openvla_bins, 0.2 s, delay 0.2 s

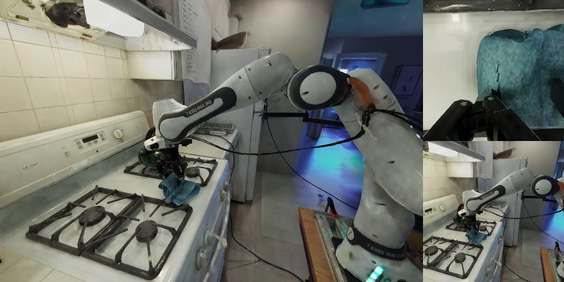R -164 176 722, 2 95 32, 96 7 -27, 51. Camera 451, 4 -94 -33

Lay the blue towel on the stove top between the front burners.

128 128 128 128 128 128 36
